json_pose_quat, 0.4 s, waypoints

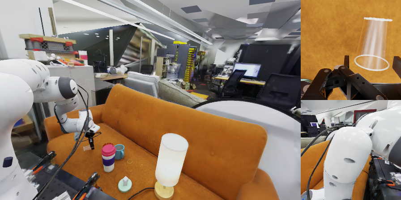R 565 301 45, 5 -4 -100, 63 78 0, 72. Camera -56 -428 799, 88 33 -34, 38 -92 7
{"arm": {"position": [0.565, 0.301, 0.045], "rotation": [0.030, 0.333, 0.942, -0.012], "gripper": 0.072}}

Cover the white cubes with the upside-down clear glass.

{"arm": {"position": [0.556, 0.310, 0.049], "rotation": [0.239, 0.321, 0.912, -0.088]}}
